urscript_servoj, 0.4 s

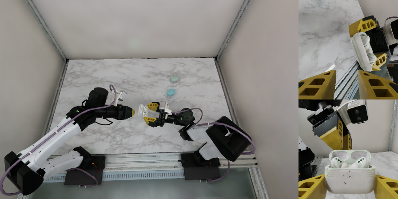R joints 37 82 13 78 -42 8, 193 -20 212, 19 97 12, 98 -19 -2, 58. L joints -35 59 48 -28 33 -31, 190 49 229, 20 -83 -52, -45 -55 70, 27. Camera -147 -17 938, 50 -2 -87, -3 -100 1
servoj([0.6505, 1.4249, 0.2265, 1.3663, -0.7416, 0.1315]) # right
rq_move(97) # right
servoj([-0.6106, 1.0331, 0.8449, -0.4861, 0.5767, -0.5455]) # left
rq_move(181) # left

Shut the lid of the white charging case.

servoj([0.6460, 1.4286, 0.2290, 1.3761, -0.7511, 0.1330]) # right
rq_move(208) # right
servoj([-0.6142, 1.0289, 0.8640, -0.3994, 0.5983, -0.5580]) # left
